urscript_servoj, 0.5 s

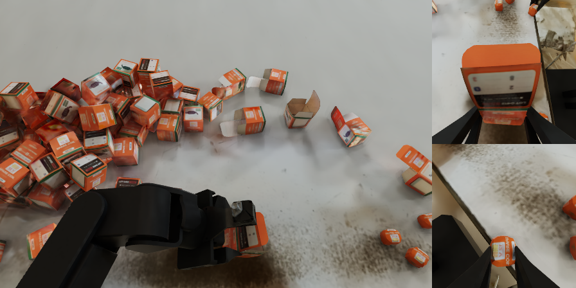R joints -3 53 29 -88 -37 32 20, 355 -286 25, 45 55 -70, 78 -63 1, 26. L joints 42 -19 -37 66 44 -67 -54, 464 38 128, 0 -70 -71, -100 1 -1, 47. Camera 361 88 579, 53 -5 -84, -4 -100 4
servoj([-0.0548, 0.9193, 0.5037, -1.5364, -0.6387, 0.5559, 0.3461]) # right
rq_move(190) # right
servoj([0.7265, -0.3300, -0.6511, 1.1573, 0.7761, -1.1723, -0.9466]) # left
rq_move(135) # left

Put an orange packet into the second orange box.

rq_move(221) # right
rq_move(152) # left
